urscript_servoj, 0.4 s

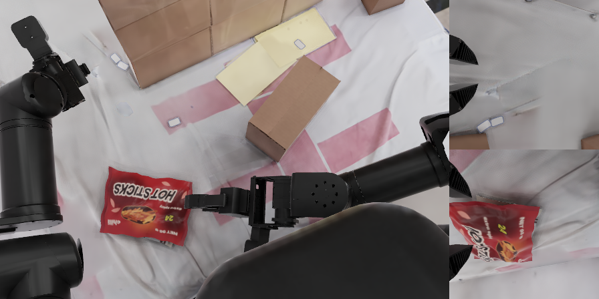R joints -26 -41 92 -107 59 20 14, 262 48 76, 38 68 -62, 31 54 78, 57. L joints -50 11 -31 -49 56 54 33, 650 185 128, 50 4 -86, 7 -100 0, 24. Camera 152 29 976, 21 -10 -97, -44 -90 0
servoj([-0.4617, -0.7167, 1.6027, -1.8630, 1.0261, 0.3542, 0.2496]) # right
rq_move(100) # right
servoj([-0.8808, 0.1930, -0.5399, -0.8587, 0.9689, 0.9341, 0.5695]) # left
rq_move(190) # left

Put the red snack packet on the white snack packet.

servoj([-0.4772, -0.8030, 1.5875, -1.9743, 1.0236, 0.3551, 0.2741]) # right
rq_move(98) # right
